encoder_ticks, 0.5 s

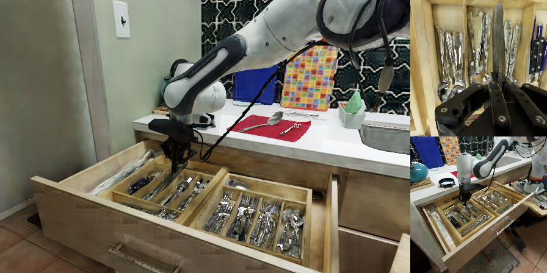R joints 0 44 4 -85 6 135 68, 746 61 -89, 11 13 -99, 93 33 15, 9. Camera 140 527 298, 66 -67 -34, -71 -71 0
2042,2544,2099,1083,2120,3589,2824,9

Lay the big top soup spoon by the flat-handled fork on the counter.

2033,2474,2090,1220,2063,3309,2665,0
